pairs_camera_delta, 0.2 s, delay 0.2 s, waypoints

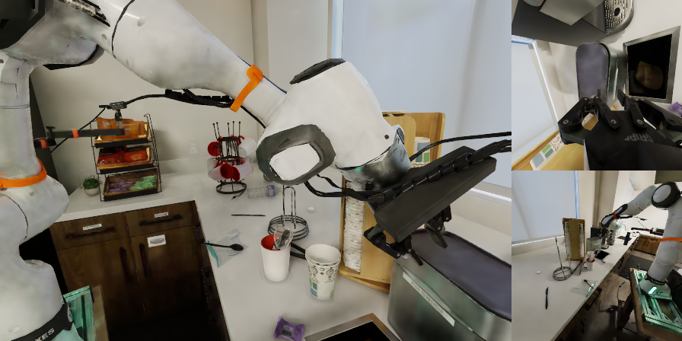R 282 129 411, 61 74 29, -78 62 6, 44. Camera 511, -5 -96 -26

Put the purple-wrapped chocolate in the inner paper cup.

position x=-15 y=-1 z=+4 rotation rx=-0.1 ry=-0.1 rz=+1.1 grip=-1
